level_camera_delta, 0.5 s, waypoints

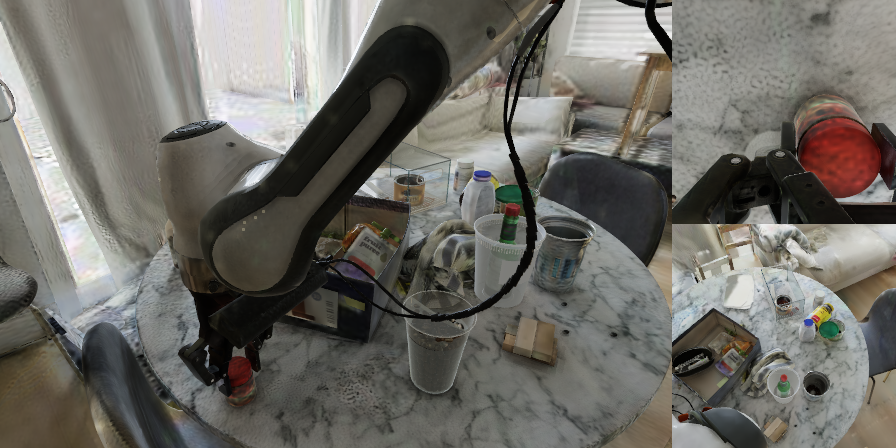R -148 450 423, 1 100 0, -61 0 -79, 49. Camera 491, -2 46 89, 100 3 0

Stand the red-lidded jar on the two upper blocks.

R498484500500500500455
